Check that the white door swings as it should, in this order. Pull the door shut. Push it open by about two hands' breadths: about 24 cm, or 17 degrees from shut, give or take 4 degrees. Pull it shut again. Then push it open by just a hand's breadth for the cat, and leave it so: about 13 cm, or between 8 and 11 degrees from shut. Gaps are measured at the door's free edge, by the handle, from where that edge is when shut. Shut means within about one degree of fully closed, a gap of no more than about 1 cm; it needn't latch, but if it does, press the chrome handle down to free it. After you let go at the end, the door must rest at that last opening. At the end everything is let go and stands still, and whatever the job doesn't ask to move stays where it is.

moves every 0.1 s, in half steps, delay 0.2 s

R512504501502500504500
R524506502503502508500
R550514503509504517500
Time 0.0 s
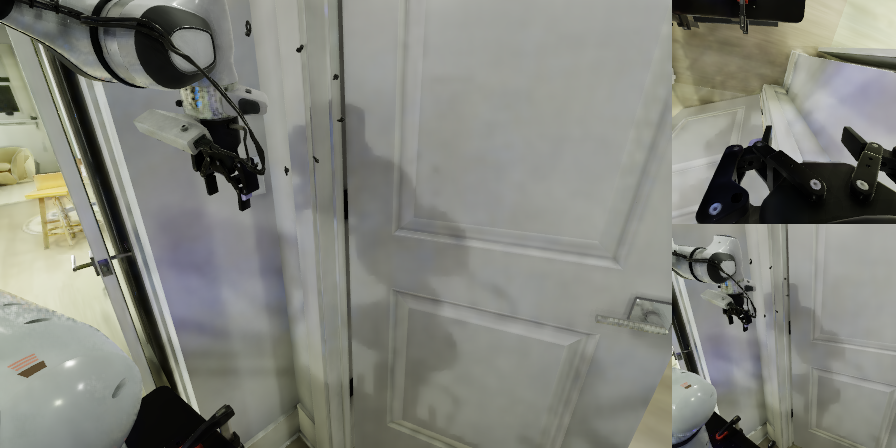C524 R446551393492598520418483555088e417471266

R570518507514504523500
R597526511522508532500
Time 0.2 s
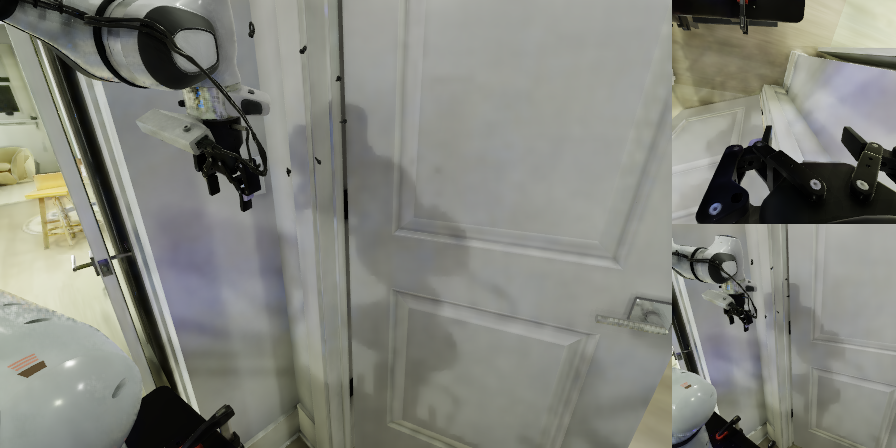C524 R448552393491598520419481556088e418471266

R617532512526512536500
R635536513530516536494
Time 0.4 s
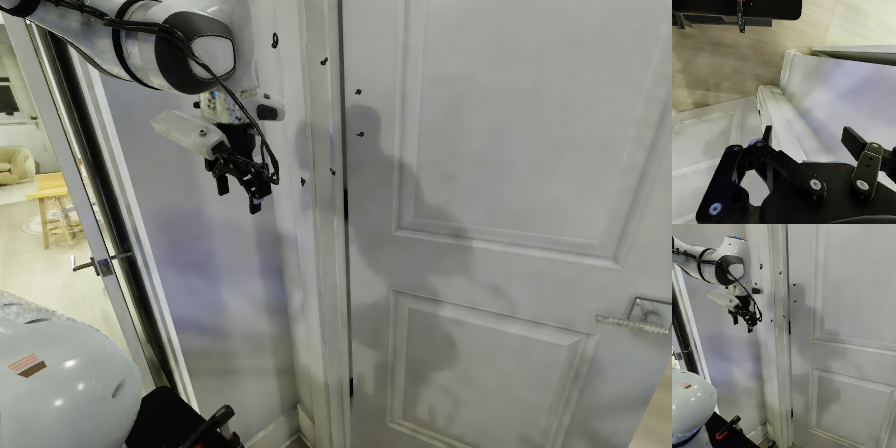C524 R453553393486596523421475556088e420470267

R643538514532518534494
R649538514534522530493
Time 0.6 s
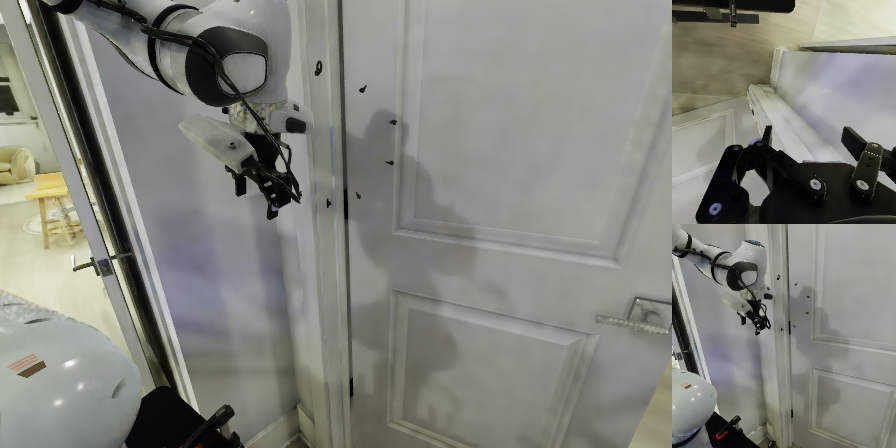C524 R461555393478593529426464557088e424469269

R653536517534524526500
R659534517535528522500
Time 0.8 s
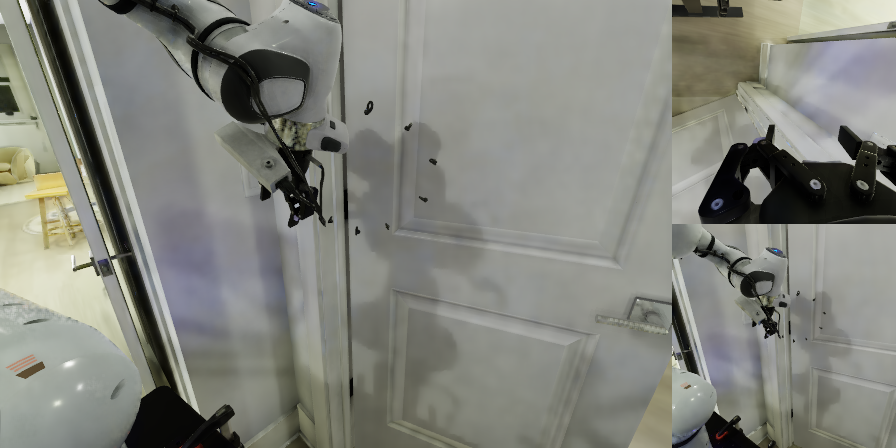C524 R472557394471588538433453557082e428468272

R665532517535530518500
R673536516535534516500
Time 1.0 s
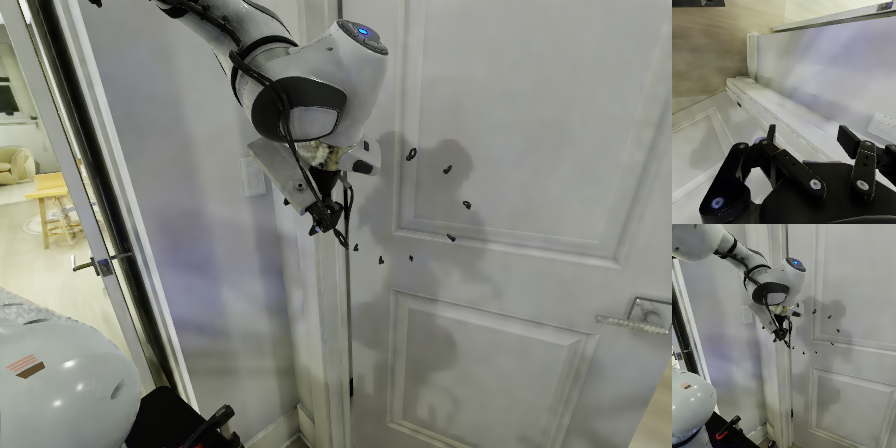C524 R483560393467582547441443557080e432467276

R678538512533536512500
R684542509531538510495
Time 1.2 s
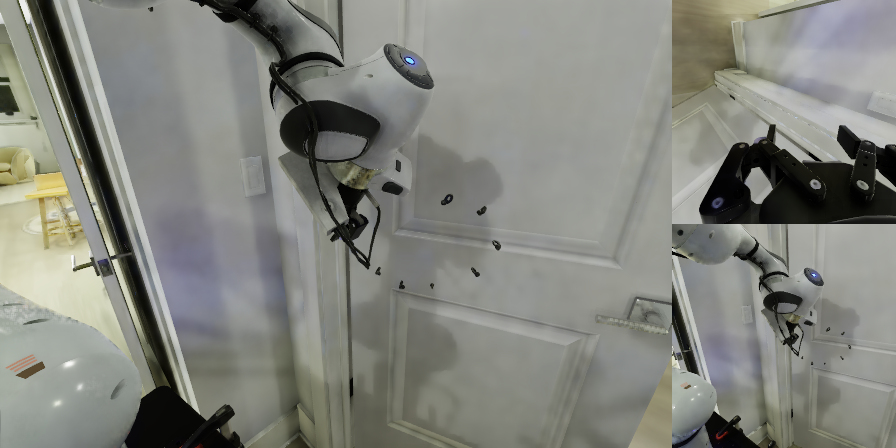C524 R494563394467575557449435556080e437466280

R686544505530538506495
R686546501528540506493
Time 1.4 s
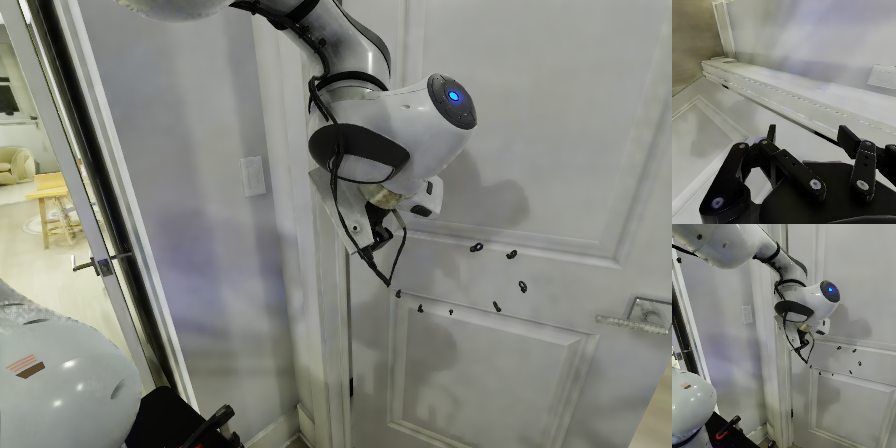C524 R506565394470568567458428555080e441466286

R691548495526540504500
R693552489524542502500
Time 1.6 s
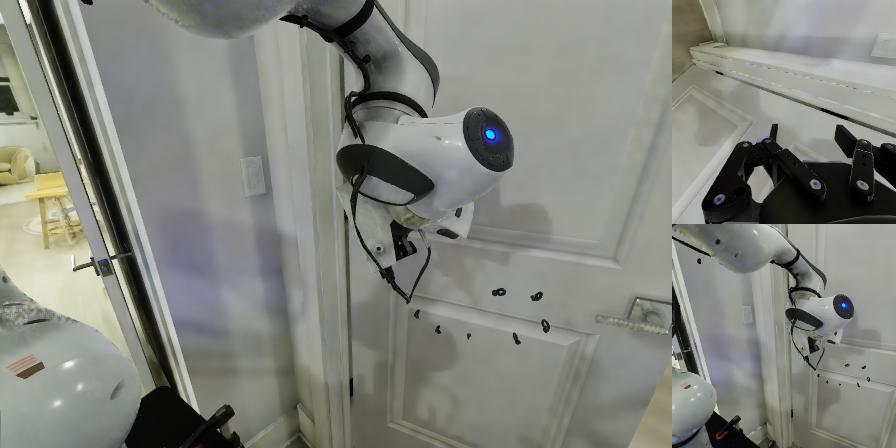C524 R519569393477562575466423553075e446467293

R696554483522544500500
R696558479520546497500
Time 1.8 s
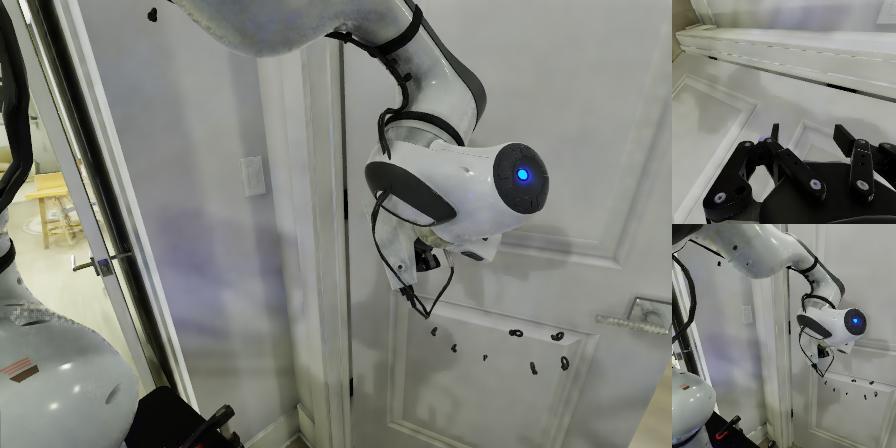C524 R532572392485556581473418551072e451468301

R694560475518548497500
R693562469516548495495
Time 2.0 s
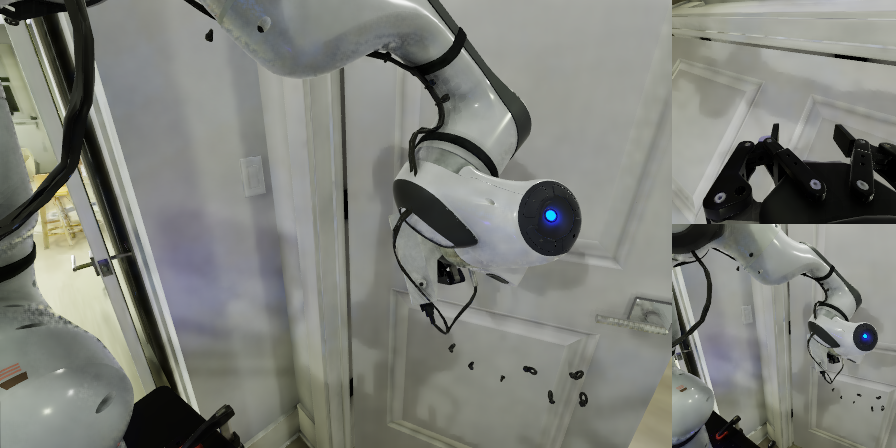C524 R545576390495552586480416550072e457471308

R693564465514550495495
R691566459510550495493
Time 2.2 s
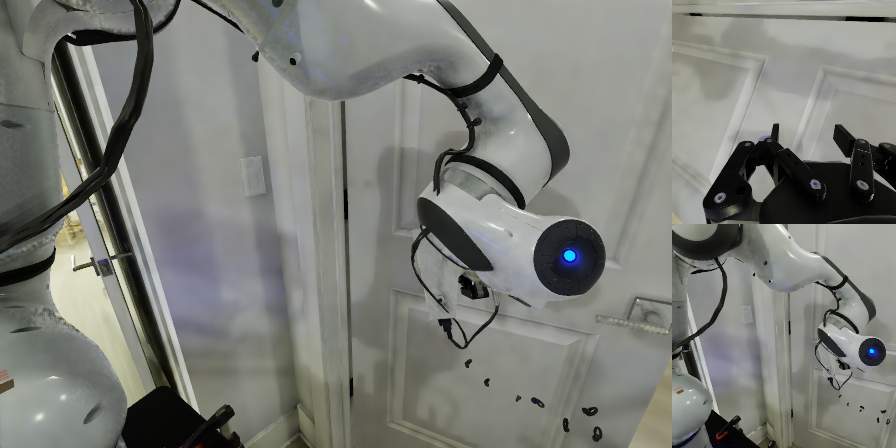C524 R559580388507548588487413548072e463475315

R687566459508552495500
R686570453506552494500
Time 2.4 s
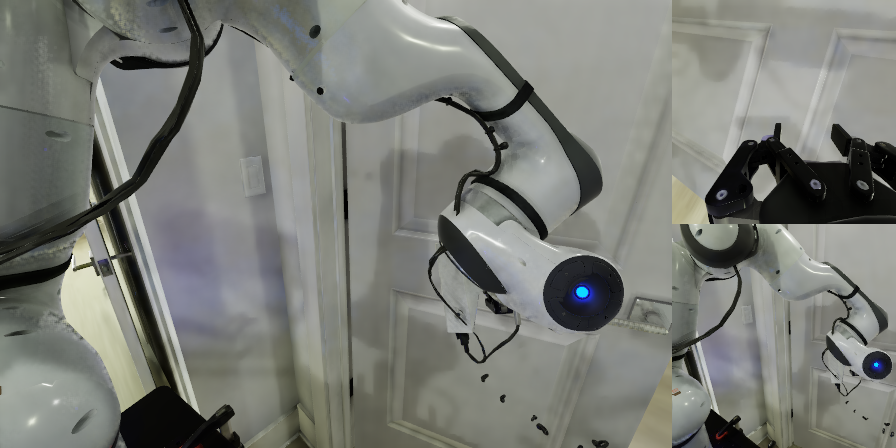C524 R572584384519545587493412547067e468479320

R684574449502554494500
R682578444498554496500
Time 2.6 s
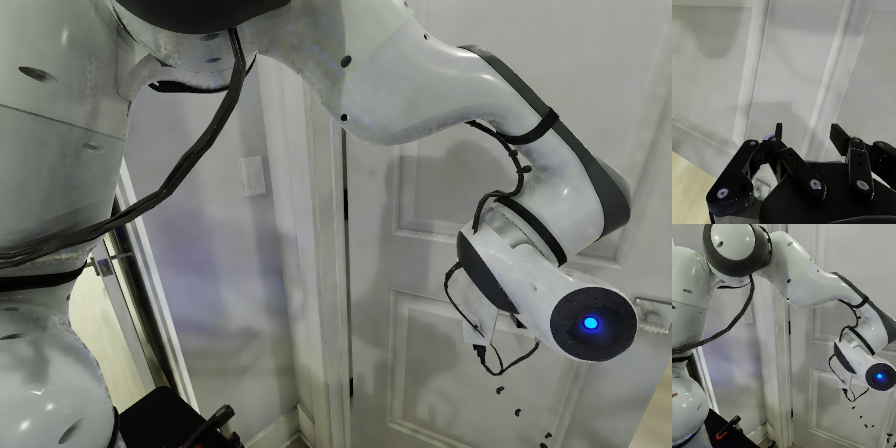C524 R585589380531542585498411545064e474484324

R680580442496556498500
R662572447496550500495
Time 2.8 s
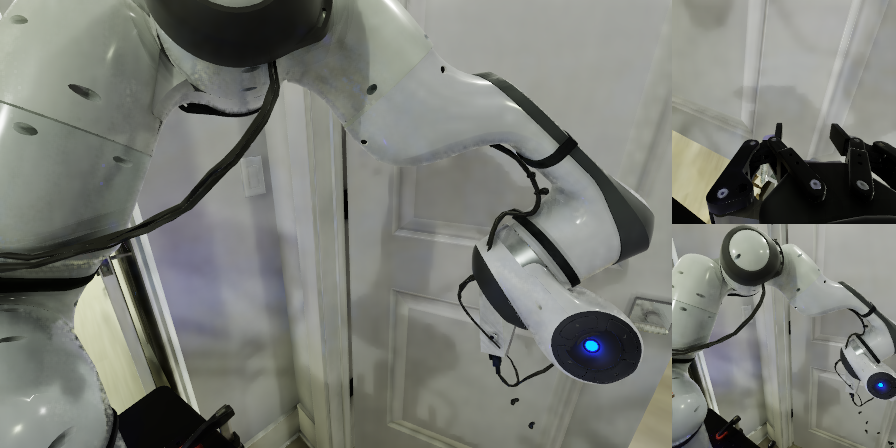C524 R597594376543541580504410544064e479490328

R644566452496546500495
R615552464498536502494
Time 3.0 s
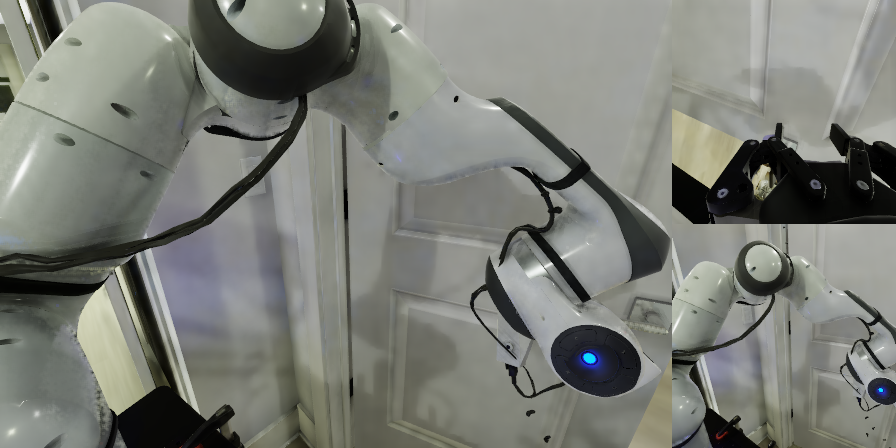C524 R609599371554542573509411544064e484496330

R594540470498530502500
R563524482500520502500
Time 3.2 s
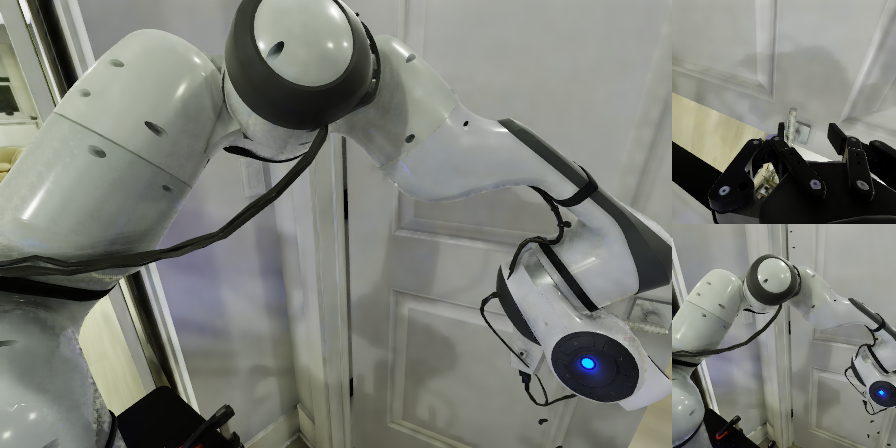C524 R618604367561543566514411544059e488502333

R543512491502512500500
R526504496502508500500
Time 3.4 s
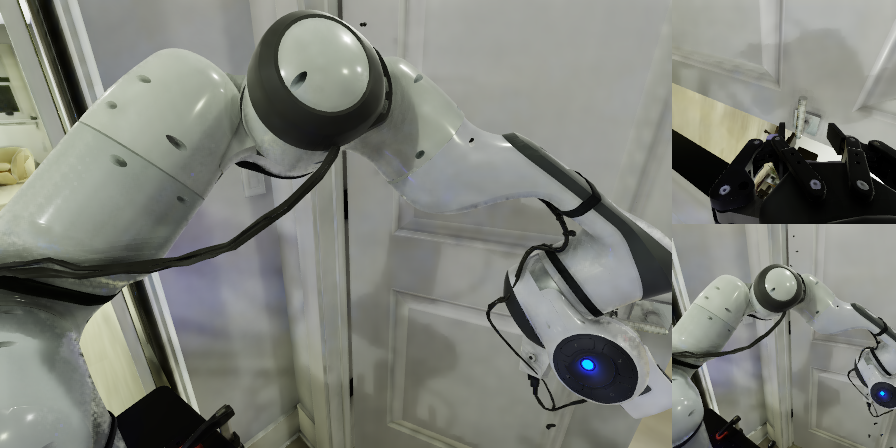C524 R623607365565544562517412544058e491507334

R520498495502506500500
R516496495502506500500
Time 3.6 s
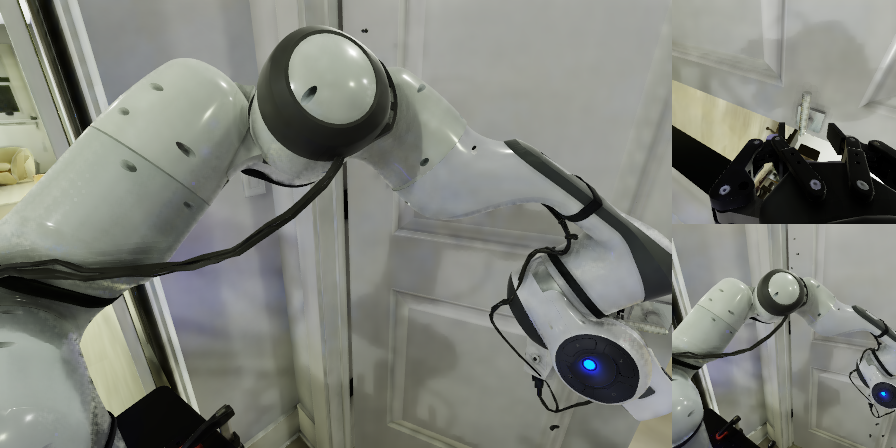C524 R625608365566544561518412544058e492509334

R514496495502506500500
R510498497
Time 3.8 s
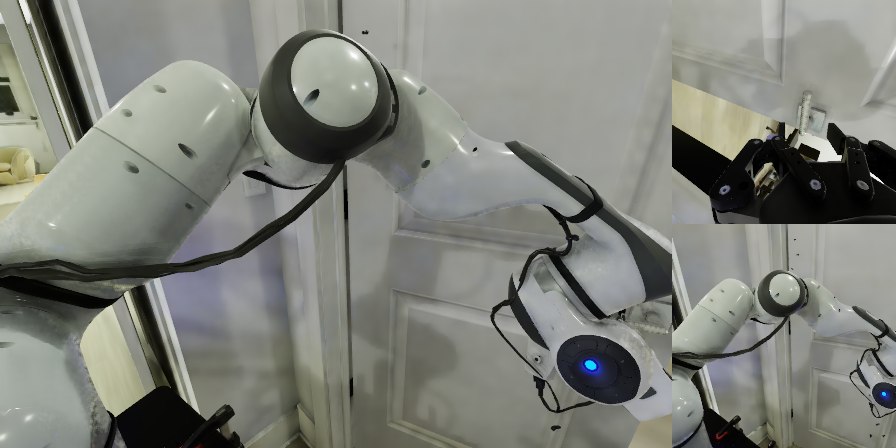C524 R626608365566544561518412544058e492509334

R506500498
hold
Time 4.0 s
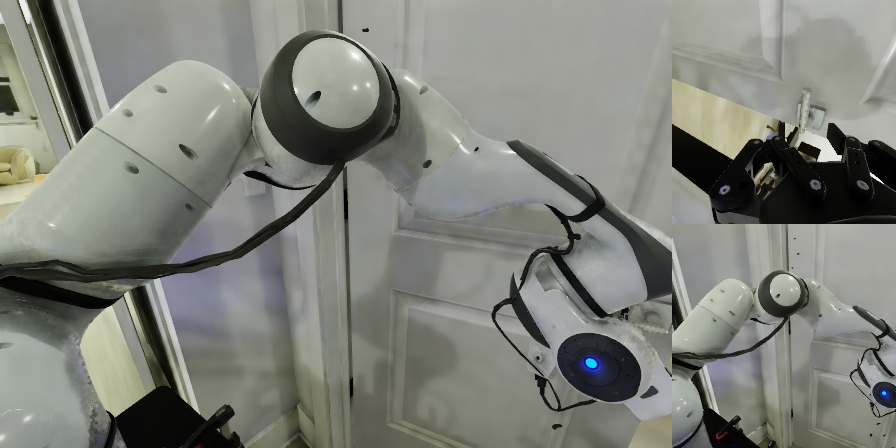C524 R627608364567544560518412544058e492510334

hold
hold
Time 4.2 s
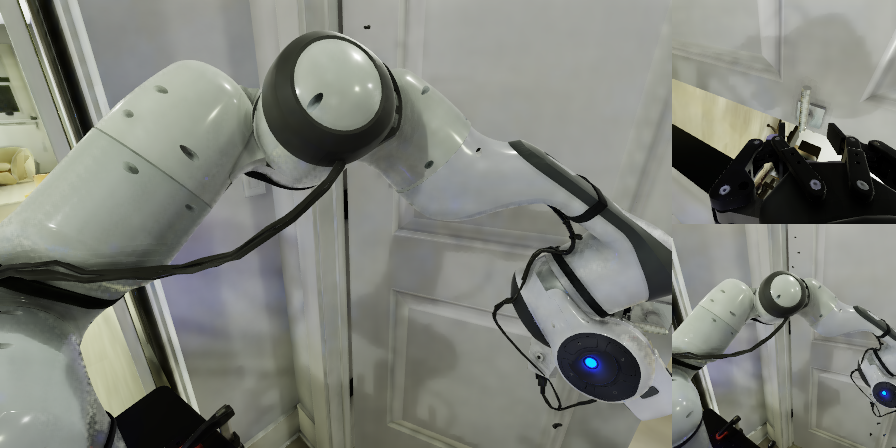C524 R627608364568543560519412543058e493510334

hold
R511504509
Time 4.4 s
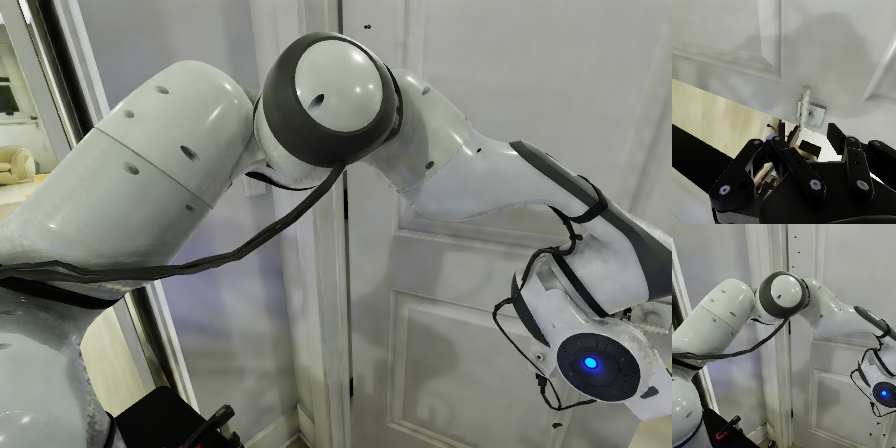C524 R628608364568543559519412543058e493510334

R523508520
R546516537
R563526550
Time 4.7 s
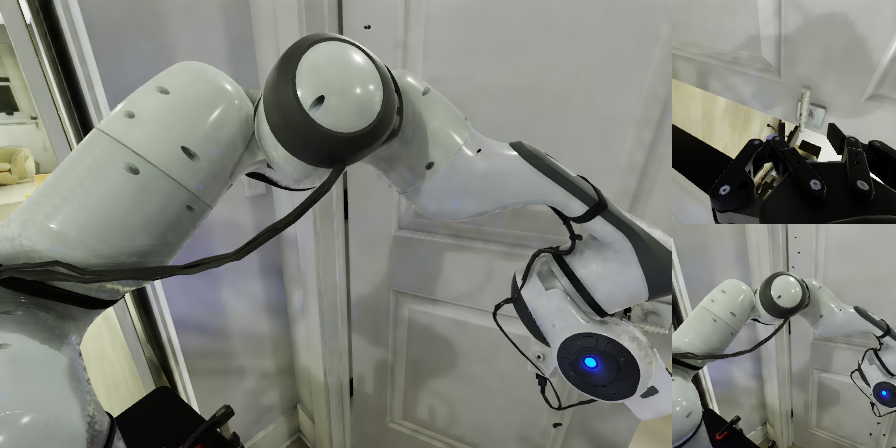C524 R628608365568543559519412543058e493510334

R576536559
R582544566
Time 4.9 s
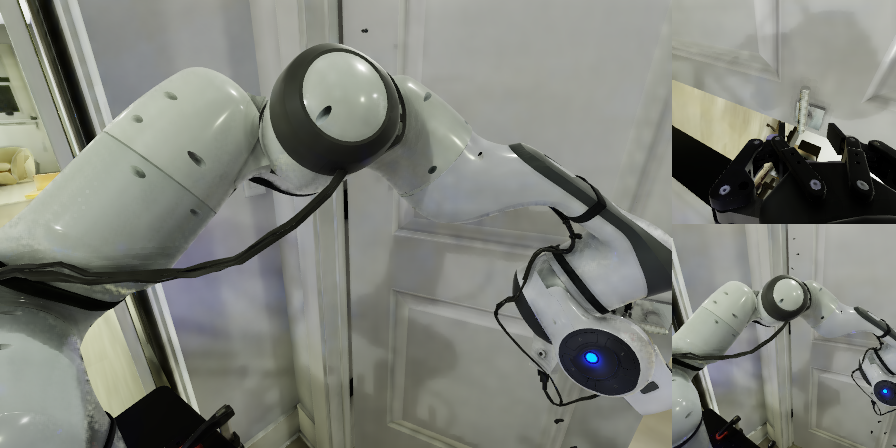C524 R631608367568543559519412543058e494513334

R576546561500498500500
R570546555
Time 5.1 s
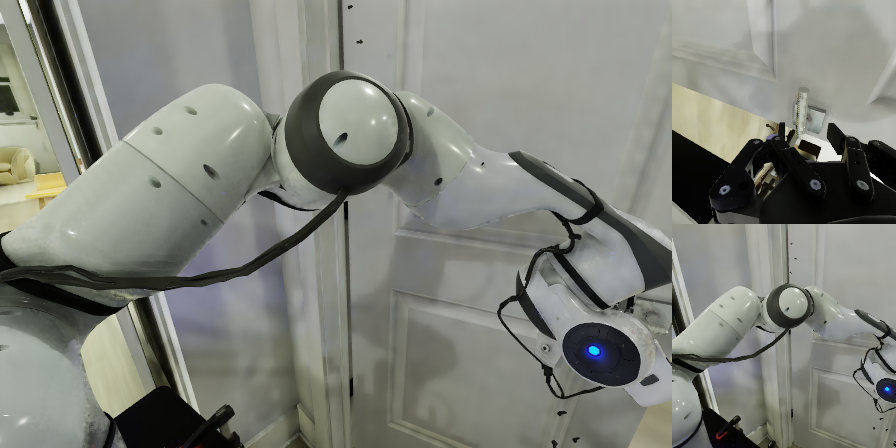C524 R635610371569543559519411542058e496519335

R557538544
R546530535
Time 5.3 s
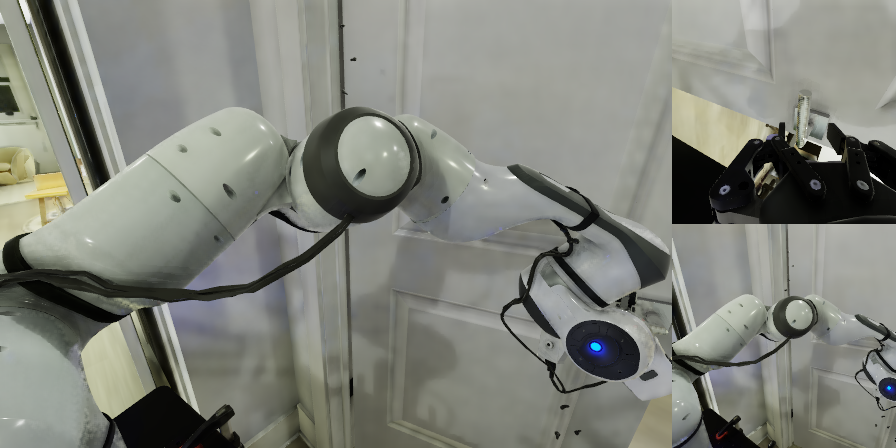C524 R640613375569542559519411541058e499526335

R532520526496496500460
R521512521496496500460
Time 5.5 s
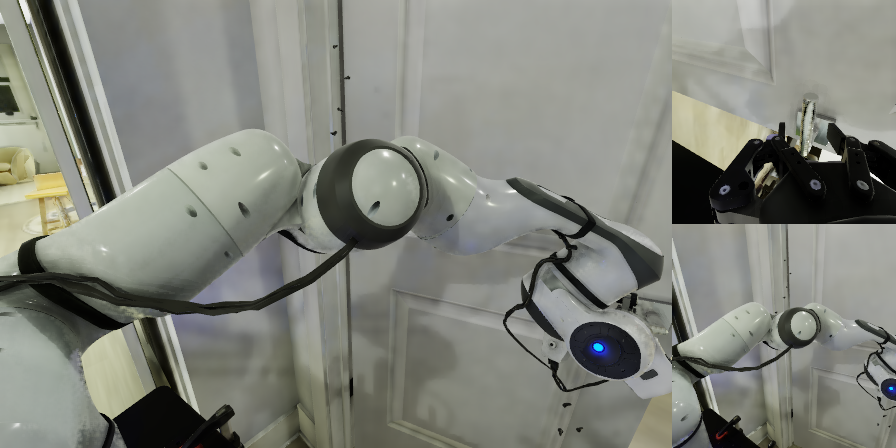C524 R644615378569542559520411541058e501533335

R513506517496494500460
R507504513496494500460
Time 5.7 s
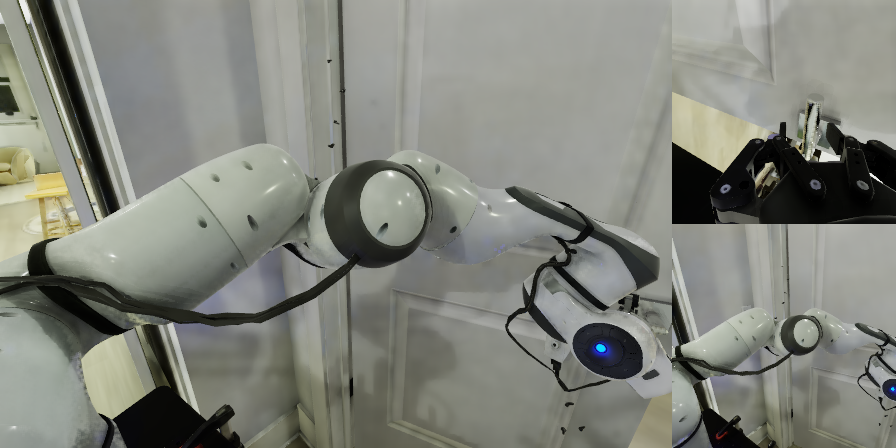C524 R646617379569542559520411540051e502537334

R503502510496494500464
R499504508496496500473
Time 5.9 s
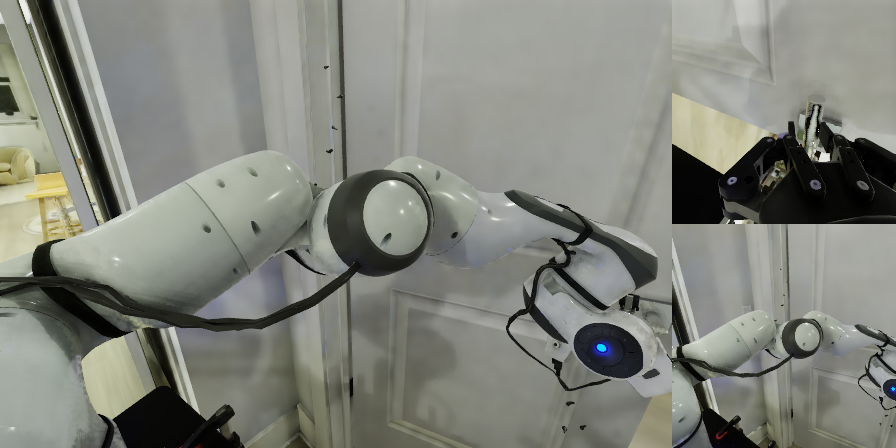C524 R647617380569542559519411540031e503539334

R498506504496496502482
R498506504496496502482
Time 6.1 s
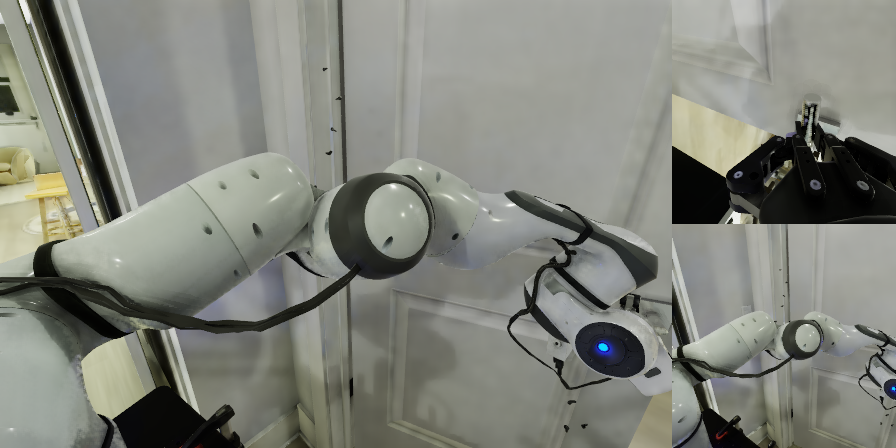C524 R648617381569541559519410540018e503539334

R498506504496496502482
R496508504
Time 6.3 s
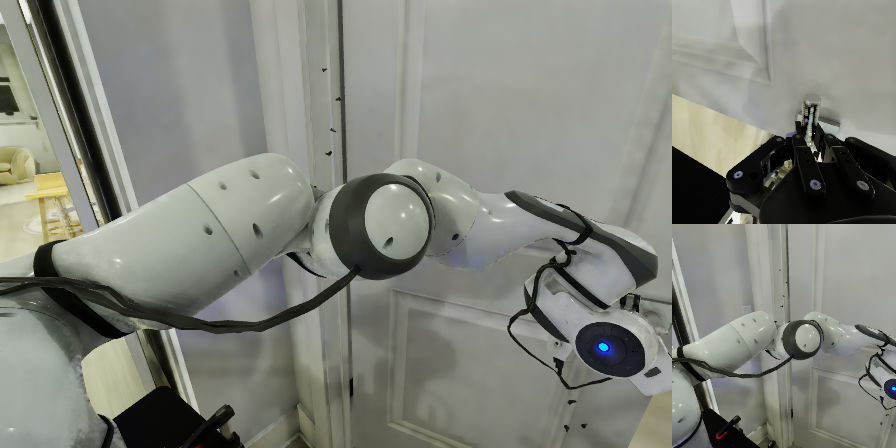C524 R648616381569541559519410540018e503540334

R496508502
R496508502
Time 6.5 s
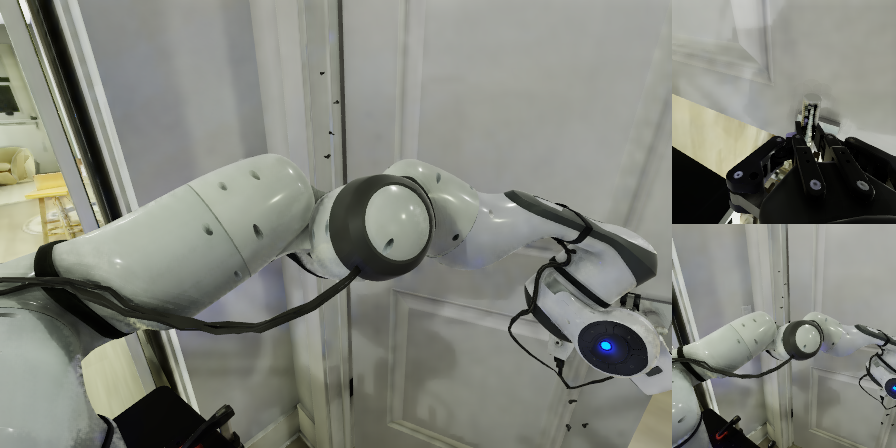C524 R648616381568542560519411541018e503540334

R496506502
R496506502
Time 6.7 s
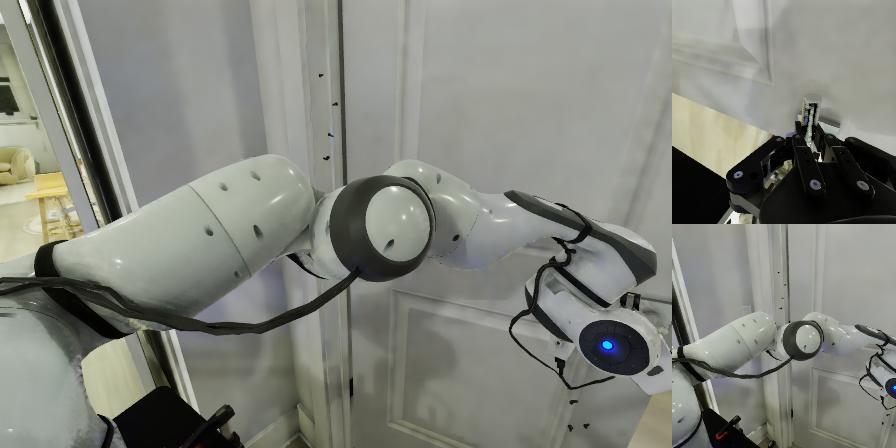C524 R648616381568542560519411541018e503540333

R496506502
R496506502
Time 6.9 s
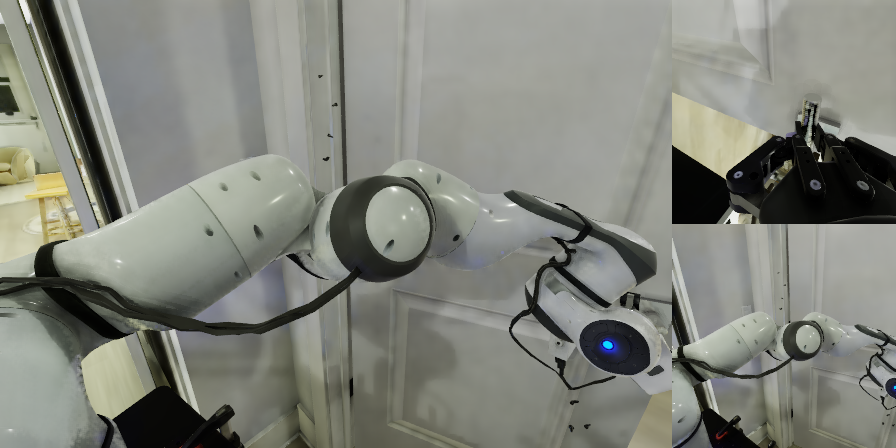C524 R648617381568542560518411542018e503540333

R496506502
R496506502
R491504489
R483502479
R469502456502502504490
R452502435504502504490
R428502405506504506490
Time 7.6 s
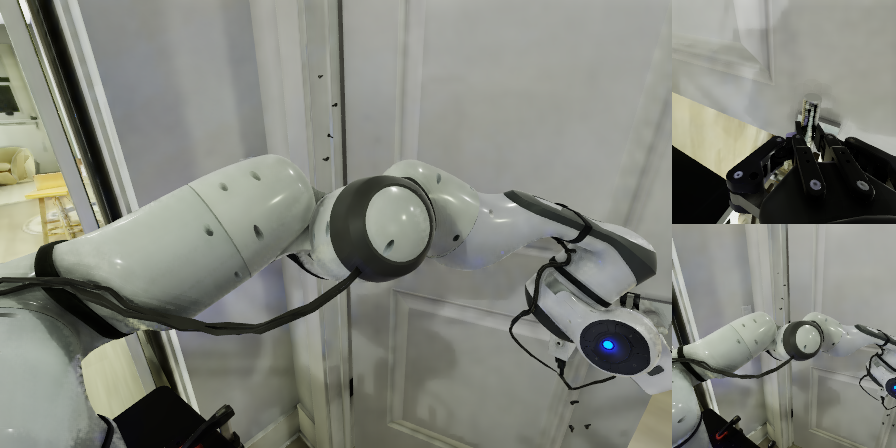C524 R648617381568542560518411542018e503540333

R408500381508506507490
R391500366509510509490
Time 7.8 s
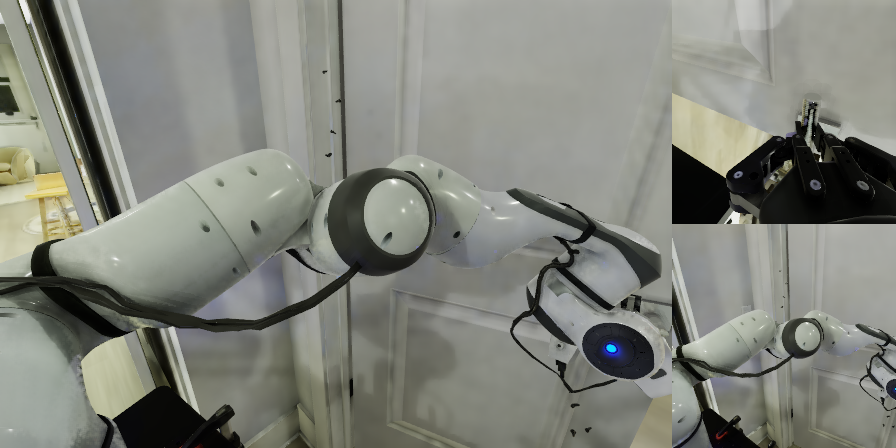C524 R647617379567543561519411542018e503537333

R380498357509512509490
R370498357511512509490
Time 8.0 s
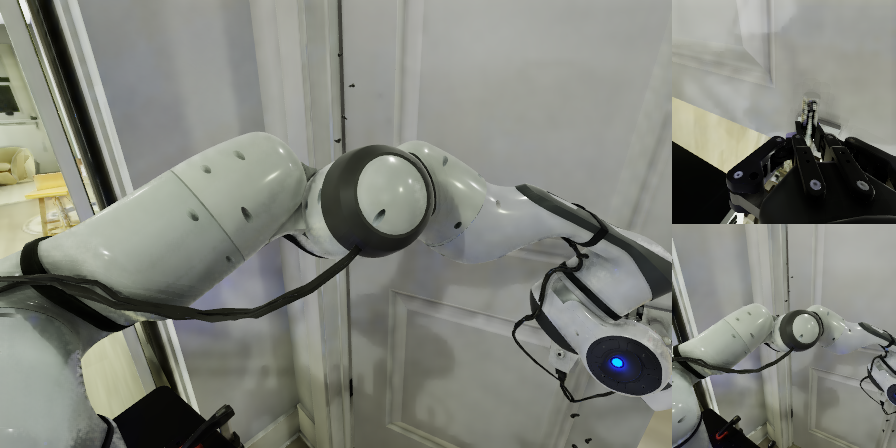C524 R643617373566543561519411541018e502530333

R365496360511512509490
R361496366511512509490
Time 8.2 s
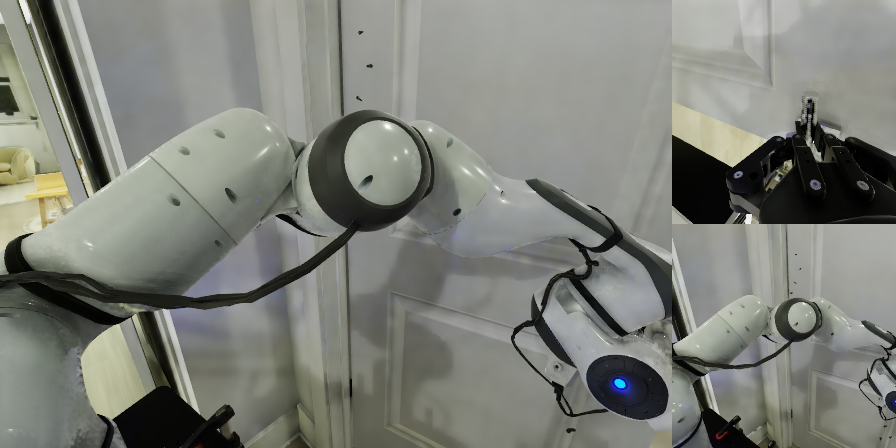C524 R637617366566543561522411539018e500522332

R359496370510512507490
R366496386510512507490
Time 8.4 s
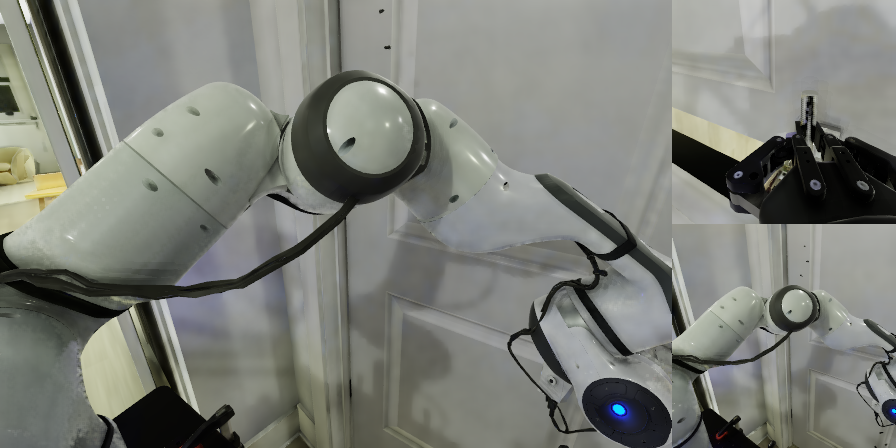C524 R629617358566543561524410537018e498515329

R375496399510512505490
R395496421508510505490
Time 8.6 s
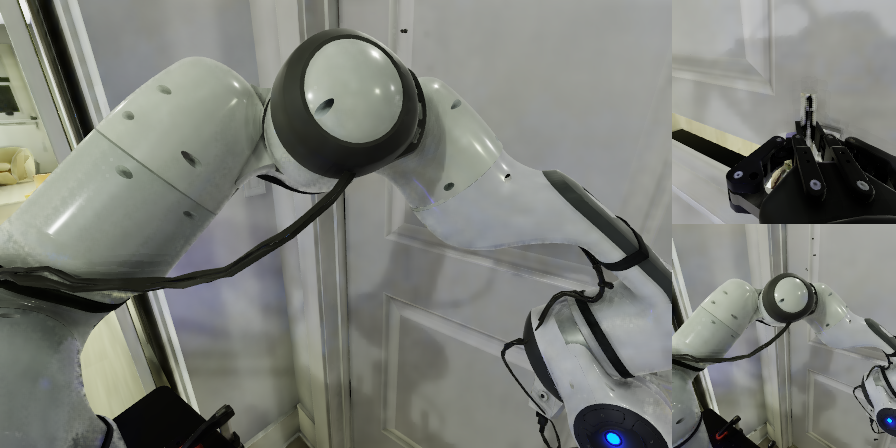C524 R622617350566544561527410535018e496508327

R414496438508508503490
R431496453506506500490
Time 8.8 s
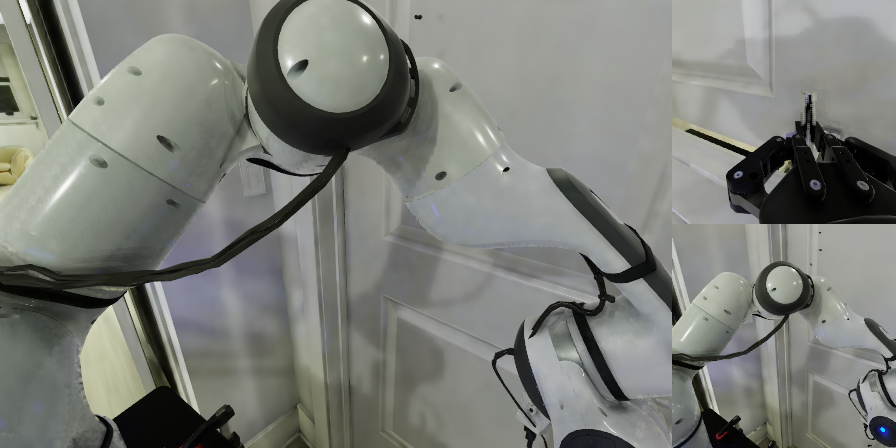C524 R614617344566544561529410533018e494503324

R442496462506506500490
R448496468504506498490
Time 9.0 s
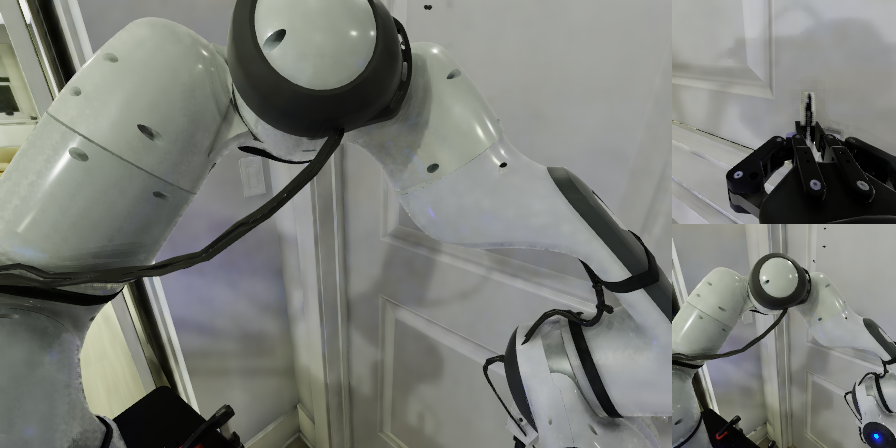C524 R610617340566544560530410532018e493500323

R450496468504504498490
R450496470504504498490
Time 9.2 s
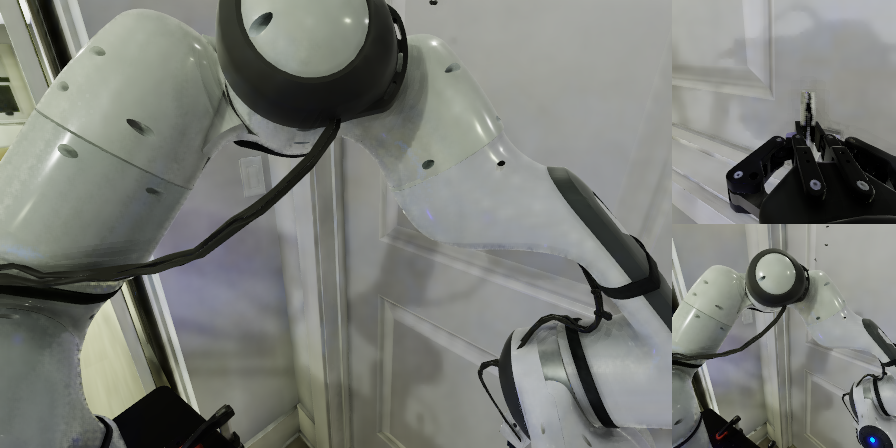C524 R607617338567544560531410531018e492498322

R448494470504504500490
R456494475504504500490
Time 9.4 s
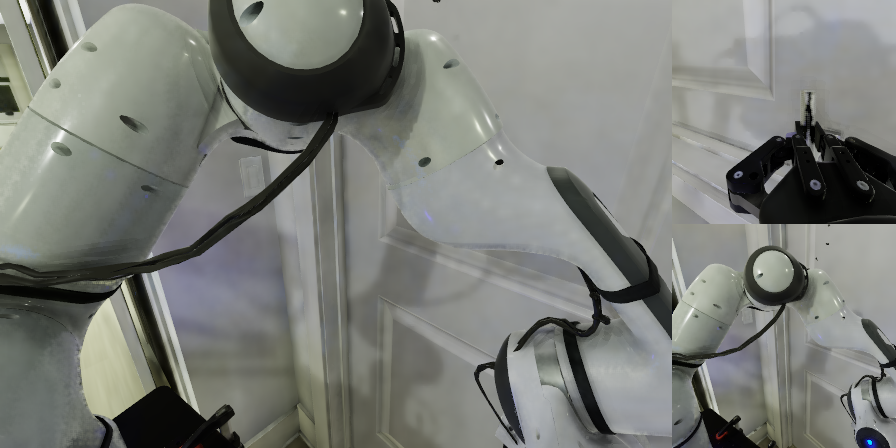C524 R605617337567544560531410531018e491497321

R463494479
R467496482
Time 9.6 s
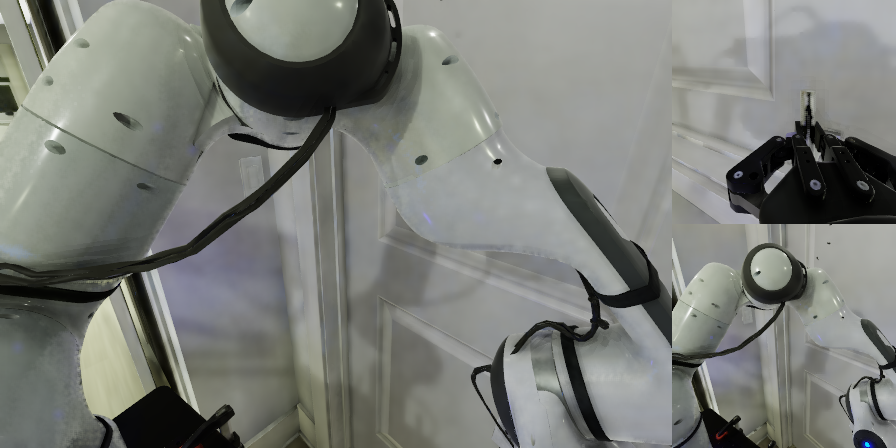C524 R603617335567544560532410531018e491496321

R467496482
R467496482
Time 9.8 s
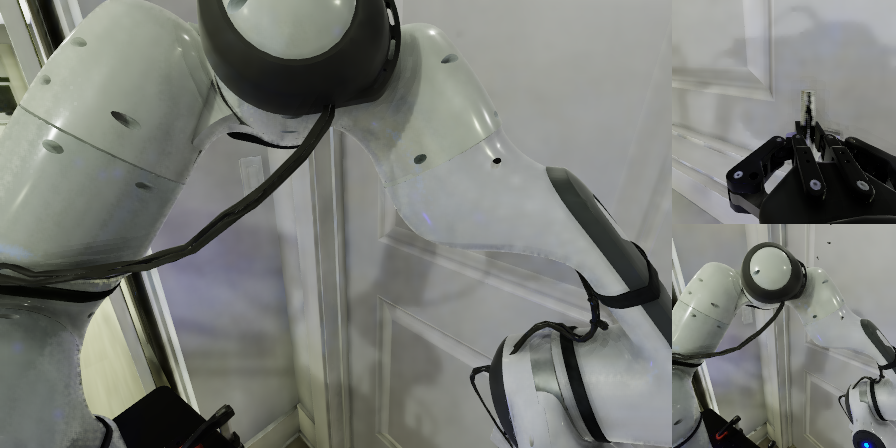C524 R603617335567544560532410530018e491496321

R467496482
R467496482
R467496482
R475510484489494485490
R483524487476486472490
R495536488465478461490
R505542490459474455490
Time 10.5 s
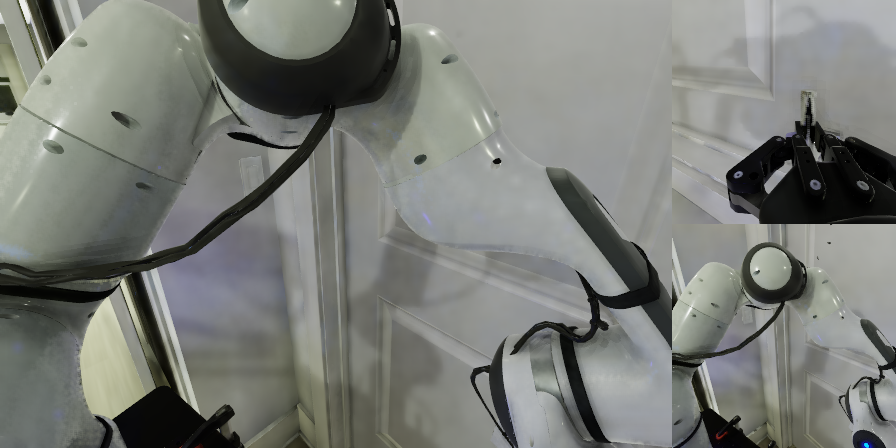C524 R603617335567544560529410533018e491497321

R513544491457476457490
R521544493457476457490
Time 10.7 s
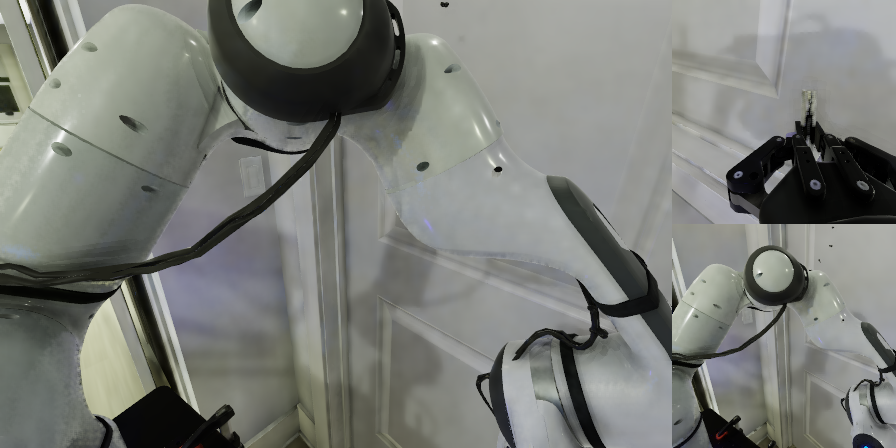C524 R603619335567543561518411542018e492498321

R538538505464482465490
R551532518472486472490
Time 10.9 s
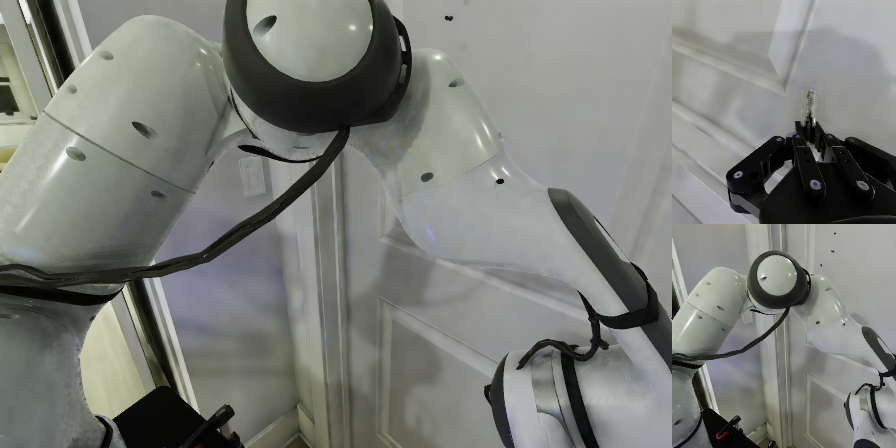C524 R604621335567542561506415552018e493500322

R577526541479492479490
R598522561483496483490
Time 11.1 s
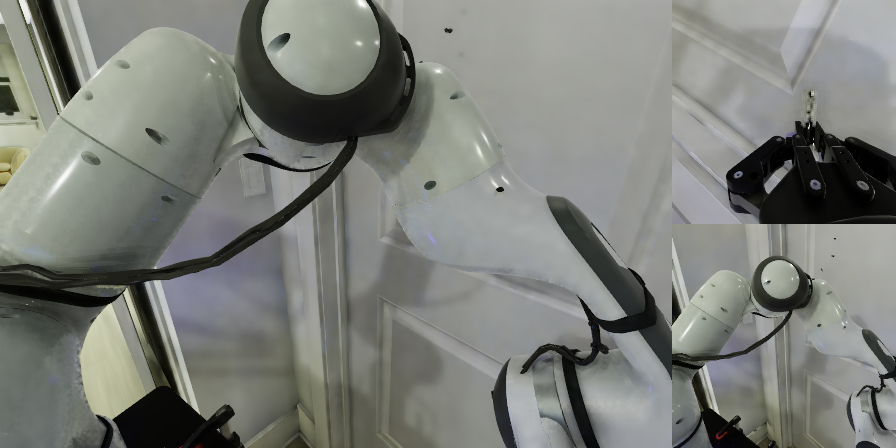C524 R606623336567542562497419559018e494503324

R613520580487498487490
R622518593489500489490
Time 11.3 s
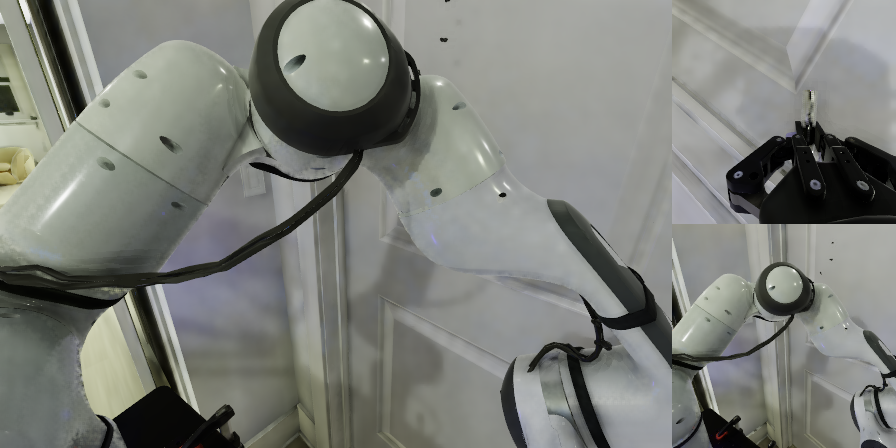C524 R610623338566542562492422562018e495506326

R623516603491502489490
R621516607493502491490
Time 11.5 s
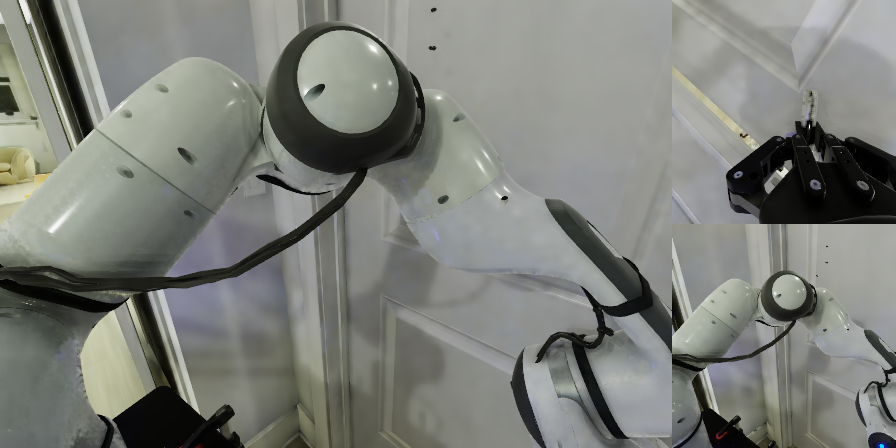C524 R617624344566542562488424564018e497511328

R608516598493502491490
R594518589494502494490
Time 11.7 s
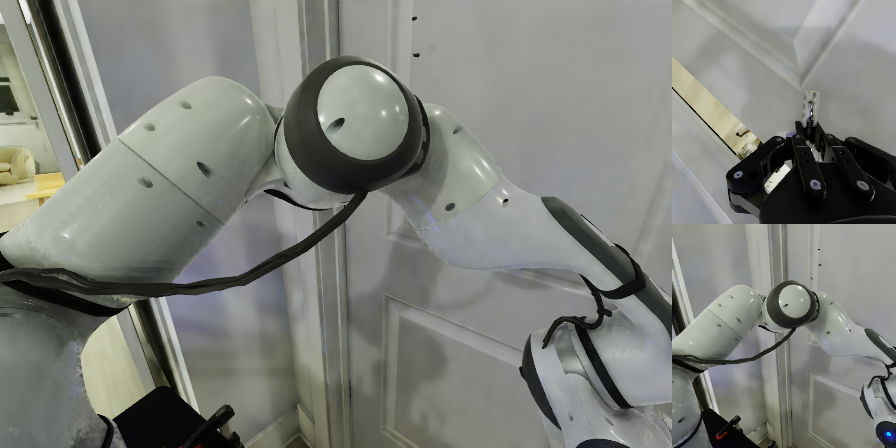C524 R625623351566542562486426566018e499516330

R574520567496502494490
R557520550496502496490
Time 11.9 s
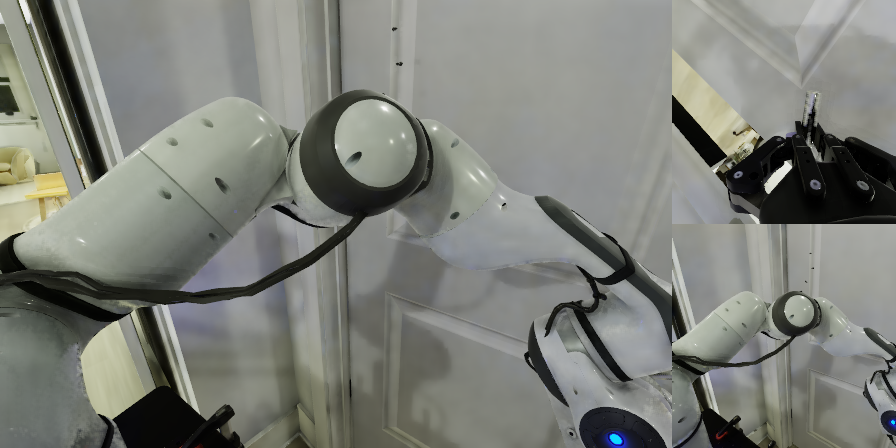C524 R632623359567542562484427567018e500522331

R536520527
R521520509
